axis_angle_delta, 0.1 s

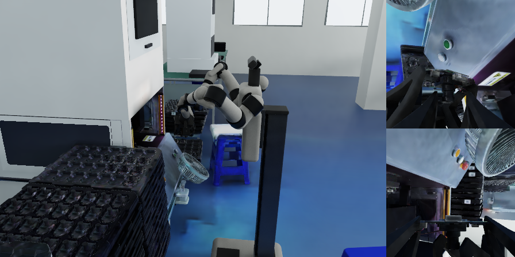R 377 20 90, 28 82 -50, -95 30 -3, 69. L 377 23 112, 28 -39 -87, 93 35 14, 31. Camera 66 1790 782, 13 -93 -34, -99 -13 0

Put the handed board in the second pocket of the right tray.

right position: 0.0 -1.6 -0.6; rotation: -0.03 0.19 -0.98 1.3; gripper: 5.2
left position: -0.7 2.7 2.7; rotation: -0.21 0.00 0.98 2.3; gripper: 5.6
